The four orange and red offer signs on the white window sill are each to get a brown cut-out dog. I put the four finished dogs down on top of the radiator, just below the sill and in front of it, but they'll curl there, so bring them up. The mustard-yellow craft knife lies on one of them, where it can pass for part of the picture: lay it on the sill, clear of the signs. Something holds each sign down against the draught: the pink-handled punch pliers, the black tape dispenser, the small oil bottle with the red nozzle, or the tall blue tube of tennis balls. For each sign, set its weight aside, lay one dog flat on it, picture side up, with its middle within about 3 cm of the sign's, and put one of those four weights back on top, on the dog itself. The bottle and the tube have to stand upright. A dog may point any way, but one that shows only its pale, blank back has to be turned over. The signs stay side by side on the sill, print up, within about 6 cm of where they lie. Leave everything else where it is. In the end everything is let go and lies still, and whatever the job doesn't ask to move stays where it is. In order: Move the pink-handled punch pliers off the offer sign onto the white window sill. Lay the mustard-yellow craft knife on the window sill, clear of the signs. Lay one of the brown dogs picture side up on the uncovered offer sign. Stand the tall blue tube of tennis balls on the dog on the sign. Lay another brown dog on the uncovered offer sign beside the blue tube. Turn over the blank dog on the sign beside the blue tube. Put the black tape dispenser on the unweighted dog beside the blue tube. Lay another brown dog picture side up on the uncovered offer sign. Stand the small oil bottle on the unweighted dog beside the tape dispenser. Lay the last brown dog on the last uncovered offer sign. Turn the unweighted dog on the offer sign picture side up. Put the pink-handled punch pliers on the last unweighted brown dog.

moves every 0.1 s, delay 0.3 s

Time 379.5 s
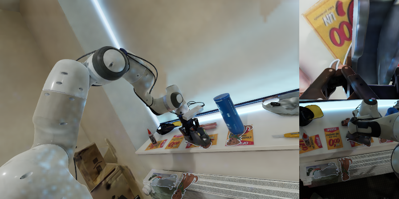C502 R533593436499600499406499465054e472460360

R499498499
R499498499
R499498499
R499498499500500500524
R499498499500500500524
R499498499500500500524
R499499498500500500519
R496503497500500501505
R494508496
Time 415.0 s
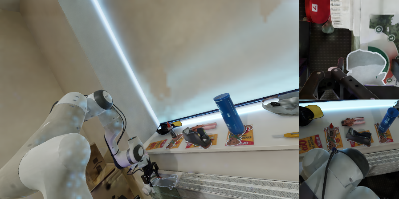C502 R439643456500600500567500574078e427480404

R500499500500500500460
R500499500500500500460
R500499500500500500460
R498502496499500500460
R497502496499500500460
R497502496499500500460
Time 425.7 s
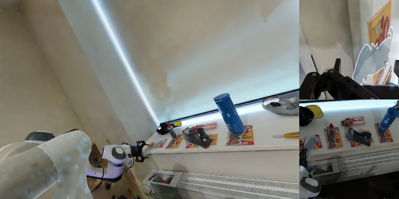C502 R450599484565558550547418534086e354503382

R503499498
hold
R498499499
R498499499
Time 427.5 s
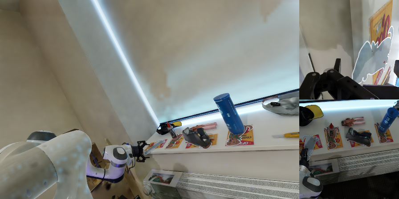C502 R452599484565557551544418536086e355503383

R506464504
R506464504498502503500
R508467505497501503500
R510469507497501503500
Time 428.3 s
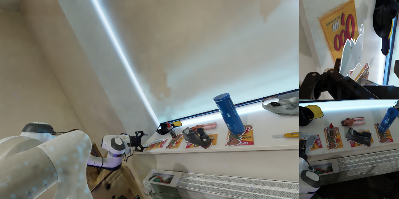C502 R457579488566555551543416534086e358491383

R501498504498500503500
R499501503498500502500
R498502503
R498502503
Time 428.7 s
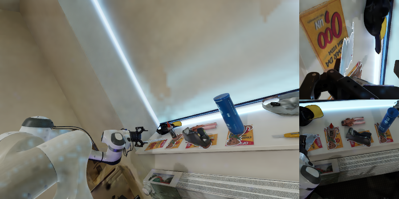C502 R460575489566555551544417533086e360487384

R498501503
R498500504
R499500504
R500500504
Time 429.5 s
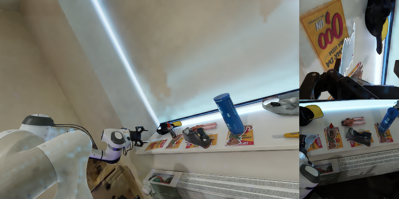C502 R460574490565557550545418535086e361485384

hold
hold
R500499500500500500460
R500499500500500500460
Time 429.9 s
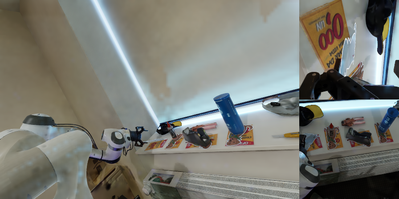C502 R460575490565558550546418535086e362485384

R500499500500500500460
R500499500500500500460
R500499500500500500460
R500499500500500500460
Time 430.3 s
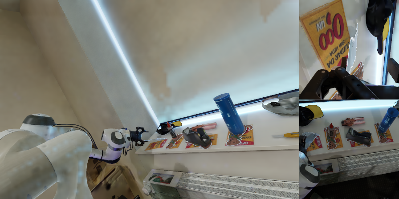C502 R460575490565558550546418535061e361485384

R500499500500500500466
R500499500500500500483
R500499500500500500494
hold
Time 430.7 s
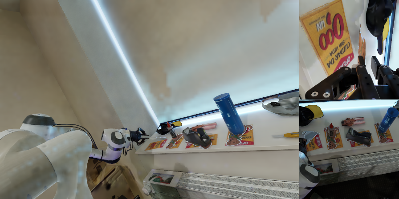C502 R460575490565558550546418535012e362485384

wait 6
R500490500497497498498
R500480500493495496498
R500475499485488492498
R499475497478483489498
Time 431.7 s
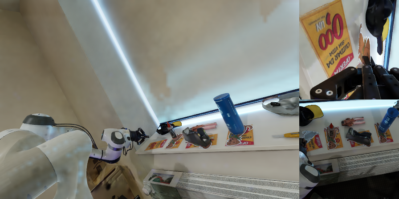C502 R460574490565557550545418536003e362483384

R497478494472479487498
R496482492470478486498
R495485491469477485498
R494486492468476485498
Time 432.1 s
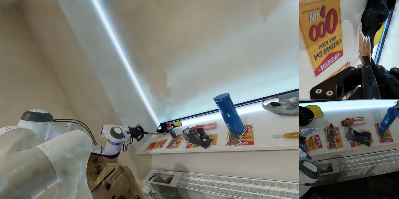C502 R461568492564558549531421553003e364479384

R493487493468476484498
R492487494468476484498
R490488497469476484498
R489488500469476484498
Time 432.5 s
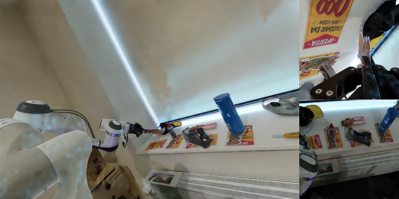C502 R461562491563564544498445583003e368468381

R488489503469476484498
R487489505469475484498
R485491507469475484498
R485493508469475484498
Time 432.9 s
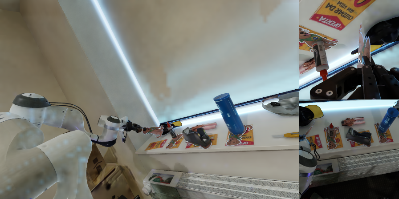C502 R461559490564566539471474592003e372462379

R483497509469475484498
R481501511469475484498
R481504512469476484498
R481506512469476484498
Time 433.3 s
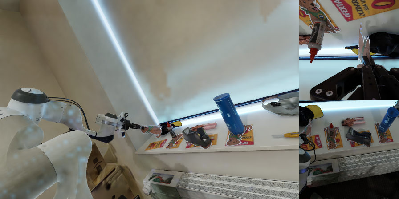C502 R458555490567567534446512584003e375458377

R483508511469476484498
R485510510469475484498
R488513508469475484498
R490516507469475484498
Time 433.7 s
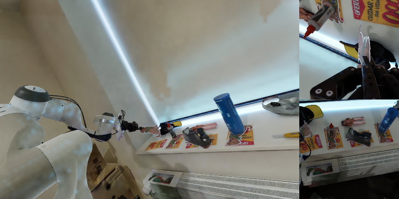C502 R454555492570565529433547558003e377457377

R492520505470476484498
R493524504470477484498
R494530503475480486498
R494535503479484488498
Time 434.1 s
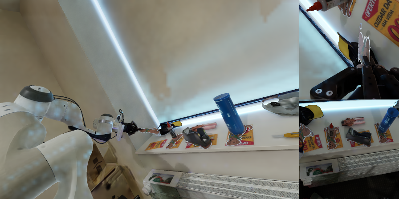C502 R452557494574561528433572519003e379457379

R496537503487490492498
R497537504492495494498
R498530505497497496498
R498524506499498496498
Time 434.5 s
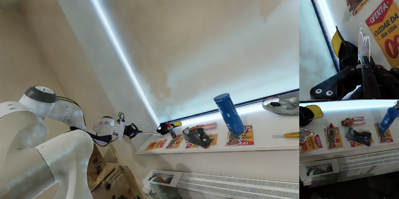C502 R451562494576559527442580487003e380458381

R497518506500499497498
R496516506
R496515506
R497515505
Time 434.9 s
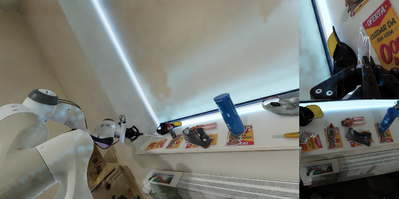C502 R452567493577558527445581481003e379461383

R498515504
R499512503
R499507503
R499503502
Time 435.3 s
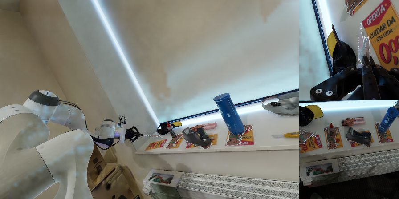C502 R451568494577558527446582480003e378463384

hold
R500498499
R500497498
R500498497
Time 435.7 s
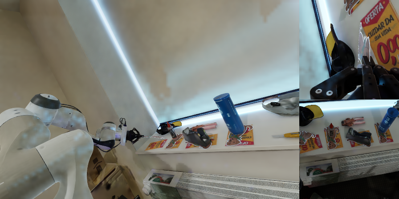C502 R451571495578556528448583481003e377466386

R499498497
R498498497
R498498497
R499498497
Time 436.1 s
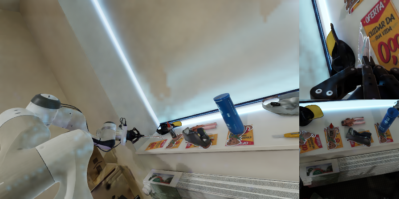C502 R451571496578556528447583481003e377466386

R499498497
R499499496
R500500496
R500501496
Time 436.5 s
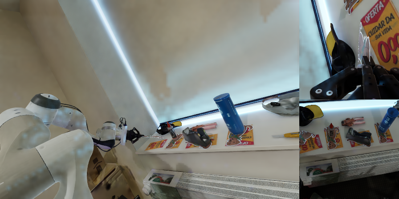C502 R451571496578556528446583482003e377466386

R500501497
R499500498
hold
hold
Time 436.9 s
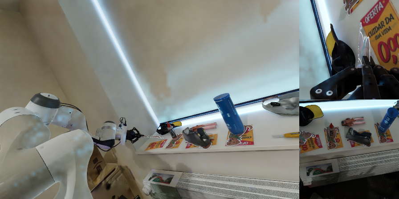C502 R451571495578557527446582482003e377465386

hold
hold
hold
hold
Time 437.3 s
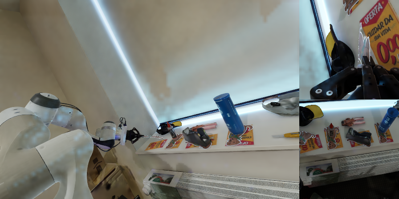C502 R450571495577557527446582481003e377465385

R501500500500500500540
R501500500500500500540
R501500500500500500540
R501500500500500500534
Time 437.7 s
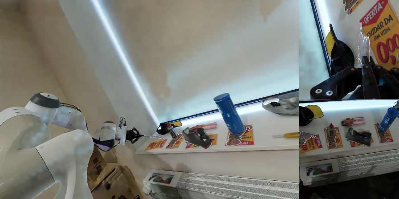C502 R450571495577557527446582481003e377465385

R501500500500500500521
R500500500500500500508
hold
hold
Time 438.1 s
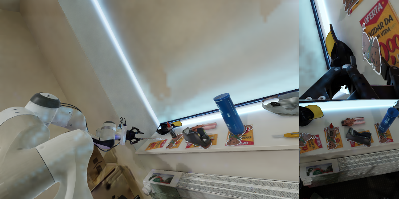C502 R451571495577557527446582481045e377465385

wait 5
R498511500
R497521500
R494533499
R494541500
R494546502
R496547503
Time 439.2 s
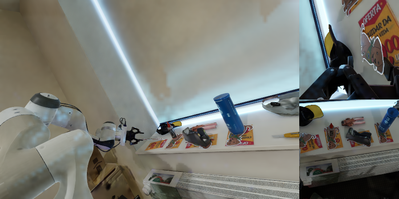C502 R450572494577558527446582480050e377465386

R494542504
R491537506503500499500
R486526505503500499500
R482518504503501499500
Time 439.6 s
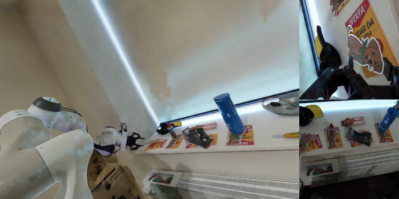C502 R447582491577559526445581479050e375470387

R480510502503501499500
R478506500503501498500
R486505499503502498500
R493505499502502498500
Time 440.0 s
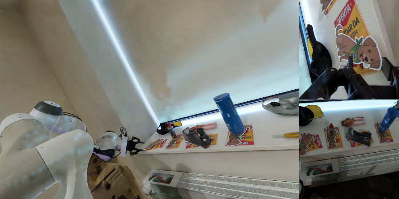C502 R441589490576559527445581478050e372473388

R499505500502503498500
R503505500502503498500
R504505500502503499500
R503506501502502499500
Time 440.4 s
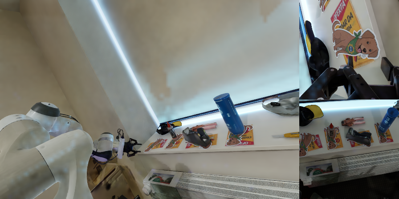C502 R436589490576558528446581478050e370473386

R502506501
R502506502
R502504503
R502502504
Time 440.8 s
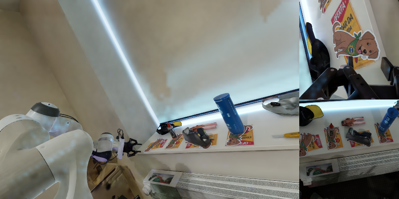C502 R437589490577558528446581480050e370474386

R501500504
R501499503
R500499502
hold
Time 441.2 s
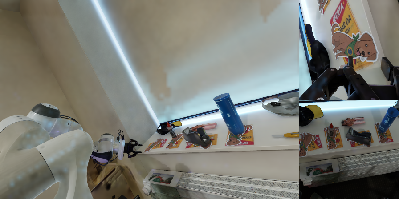C502 R437590490577557527446582481050e370475387

hold
hold
hold
R502486498500501500538
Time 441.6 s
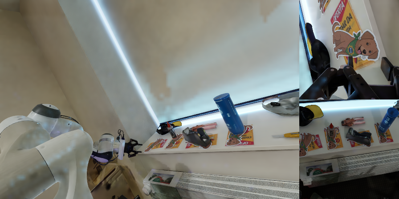C502 R437590490577557528446582481050e370475387

R504473498500502500538
R522461491505512504537
R539453484509521508524
R555452477512529512511
R564456471514533514500
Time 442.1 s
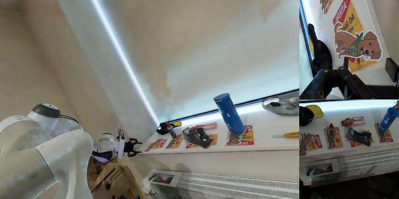C502 R439588491578556527447583483070e371474387

R567461468516535515500
R566463467517535515500
R563464467517535515500
R560464469517535515500
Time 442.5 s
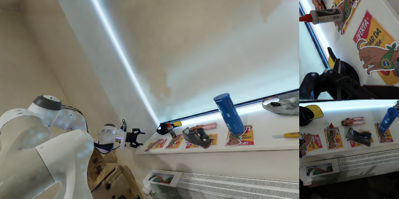C502 R456574487580559511440579510088e378467387

R559463472518536515500
R559462475518536514500
R560462477518536513500
R560463479518536513500
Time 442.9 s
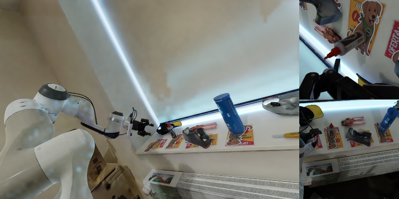C502 R478564478572569493441567545088e392459388

R559469481518536513500
R559474483518536512500
R557484487518535512500
R556491490518535512500
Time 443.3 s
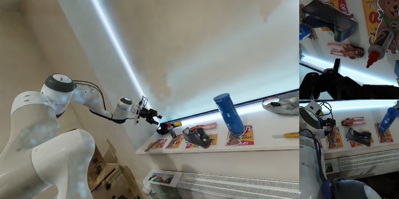C502 R499554470557580481457549576088e405454388

R556502493517536511500
R558511496516536510500
R559526500515536510500
R559538503515536509500
